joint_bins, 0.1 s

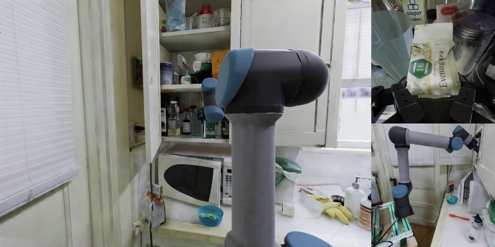R joints -208 -85 95 -149 -99 8, 638 -229 447, 58 -49 -65, -64 -77 1, 63. Camera -155 427 539, 84 -53 -10, -53 -85 0

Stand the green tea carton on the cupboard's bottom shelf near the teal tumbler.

128 128 128 128 128 128 234
